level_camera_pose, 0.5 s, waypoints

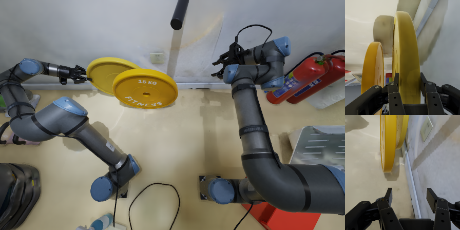R 220 597 528, -65 71 28, 15 -24 96, 61. L -575 767 619, 82 55 16, -17 -4 99, 36. Camera 1026, -1 92 40, 100 1 0
R555649382435571528515476596061 L356692405582555516483496599036

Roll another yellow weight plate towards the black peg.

R555649382435571528514476596060 L366684406579560516485494599000
